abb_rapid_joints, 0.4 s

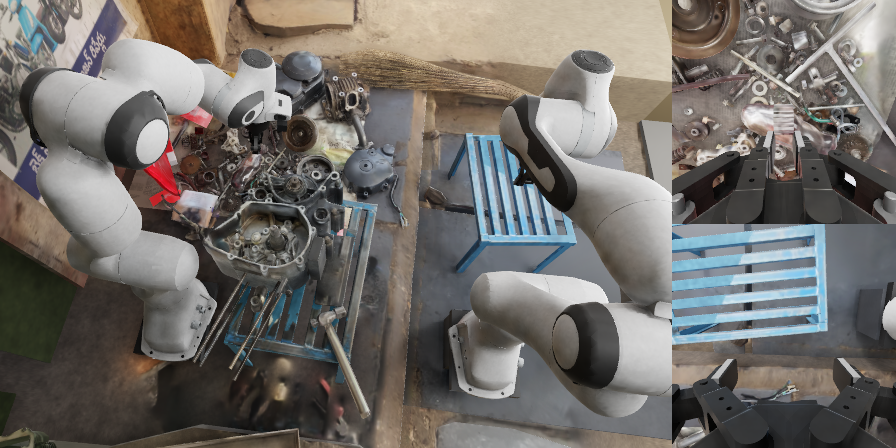R joints 1 -40 0 -153 1 112 45, 333 -391 318, 0 1 -100, -100 -1 0, 85. L joints -5 5 -14 -141 13 140 6, 438 267 129, -4 14 -99, -99 -17 2, 16. Camera -282 -17 1219, 42 3 -91, 11 -99 2
T_ROB_R: MoveAbsJ [1.0,-39.9,0.4,-152.8,0.7,112.5,45.2], vmax, fine, tool0;
T_ROB_R: g_MoveTo 85.0;
T_ROB_L: MoveAbsJ [-5.1,5.2,-13.7,-141.0,12.6,140.4,6.3], vmax, fine, tool0;
T_ROB_L: g_MoveTo 16.3;

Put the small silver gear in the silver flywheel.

T_ROB_L: MoveAbsJ [-11.7,9.7,-20.7,-135.4,8.1,142.7,9.3], vmax, fine, tool0;
T_ROB_L: g_MoveTo 0.1;
